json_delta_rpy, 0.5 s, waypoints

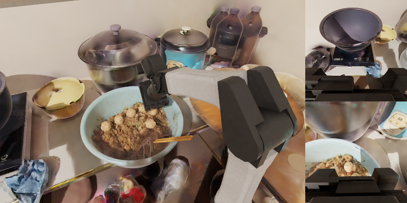R 420 -284 98, 63 -6 -77, -9 -100 0, 36. L 329 300 214, 72 0 -69, 0 -100 -1, 73. Camera -43 -72 596, 68 -31 -67, -42 -91 0

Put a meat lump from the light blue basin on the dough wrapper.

{"right": {"position": {"x": -0.9, "y": 0.0, "z": -1.7}, "rotation": {"roll": 0.0, "pitch": 0.2, "yaw": 0.0}, "grip": 0.37}, "left": {"position": {"x": 0.0, "y": 0.1, "z": -0.2}, "rotation": {"roll": 0.0, "pitch": 0.1, "yaw": 0.0}}}
